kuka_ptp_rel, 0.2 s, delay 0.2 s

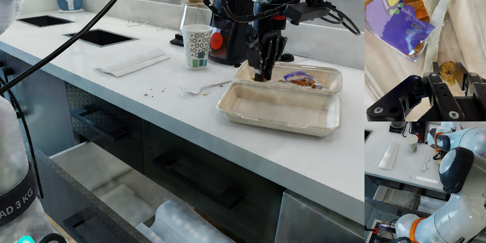R joints -49 35 52 -110 -35 129 -67, 618 -19 39, 0 0 -100, -100 6 0, 28. Camera -73 -385 309, 66 60 -46, 67 -74 0

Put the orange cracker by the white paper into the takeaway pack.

PTP_REL {A1 0.18, A2 0.29, A3 -0.17, A4 0.26, A5 -0.07, A6 0.01, A7 0.08}
GRIP(37.3)
